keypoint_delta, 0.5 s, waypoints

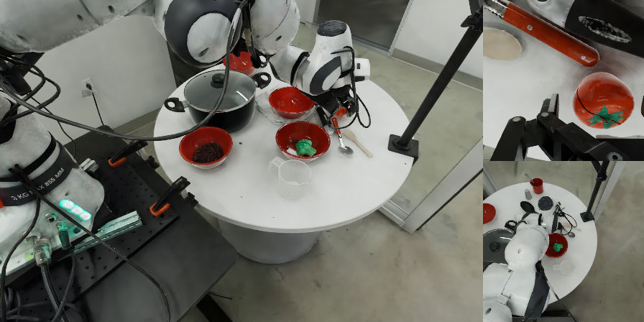R 330 565 722, 35 91 22, -53 -1 85, 83. Camera 594, -3 75 66, 100 4 0

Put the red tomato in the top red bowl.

R500500504498501501502502494
